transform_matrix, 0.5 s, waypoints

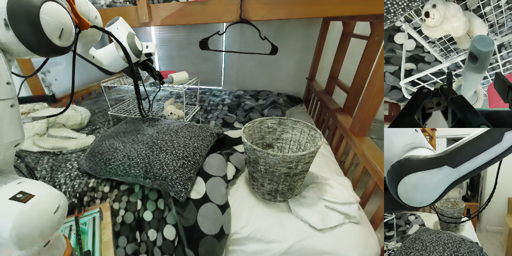R 465 609 366, 49 33 -80, -29 93 20, 58. Camera 247 -357 623, 32 81 -49, 92 -40 -5
matrix: -0.819 -0.293 0.493 0.465 -0.135 0.934 0.330 0.609 -0.557 0.204 -0.805 0.366; gripper: 0.058

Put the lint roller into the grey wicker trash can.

matrix: -0.819 -0.294 0.492 0.476 -0.135 0.933 0.333 0.618 -0.557 0.207 -0.804 0.350
